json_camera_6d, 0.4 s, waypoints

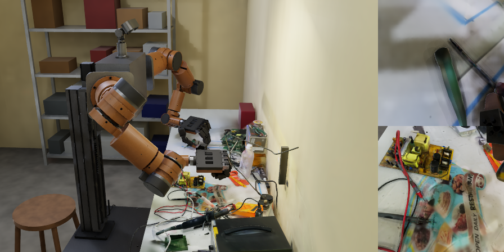R 150 222 1839, 11 64 76, -82 -37 44, 24, tips -98 -78 146, -98 -115 146, -61 -115 141, -37 -90 43, -19 -109 35. L 70 123 2381, 19 93 33, 98 -16 -11, 54, tips -94 73 150, -106 128 151, -81 145 151, -37 90 42, -18 109 35. Camera 951, 0 -94 -34
{"right": {"position": [0.150, 0.222, 1.839], "rotation": [-0.565, 0.669, -0.483, -0.817, -0.373, 0.440], "gripper": 0.024, "thumb": [-0.098, -0.078, 0.146], "index": [-0.098, -0.115, 0.146], "middle": [-0.061, -0.115, 0.141], "ring": [-0.037, -0.090, 0.043], "little": [-0.019, -0.109, 0.035]}, "left": {"position": [0.070, 0.123, 2.381], "rotation": [0.046, -0.341, 0.939, 0.981, -0.164, -0.108], "gripper": 0.054, "thumb": [-0.094, 0.073, 0.150], "index": [-0.106, 0.128, 0.151], "middle": [-0.081, 0.145, 0.151], "ring": [-0.037, 0.090, 0.042], "little": [-0.018, 0.109, 0.035]}}

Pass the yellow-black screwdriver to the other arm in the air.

{"right": {"position": [0.097, 0.188, 1.911], "rotation": [-0.370, 0.679, -0.634, -0.914, -0.387, 0.119], "gripper": 0.023, "thumb": [-0.098, -0.078, 0.145], "index": [-0.098, -0.116, 0.147], "middle": [-0.061, -0.116, 0.141], "ring": [-0.037, -0.091, 0.042], "little": [-0.019, -0.109, 0.035]}, "left": {"position": [0.070, 0.122, 2.381], "rotation": [0.047, -0.338, 0.940, 0.981, -0.162, -0.107], "gripper": 0.053, "thumb": [-0.094, 0.073, 0.149], "index": [-0.106, 0.128, 0.151], "middle": [-0.081, 0.146, 0.151], "ring": [-0.037, 0.091, 0.042], "little": [-0.019, 0.109, 0.034]}}
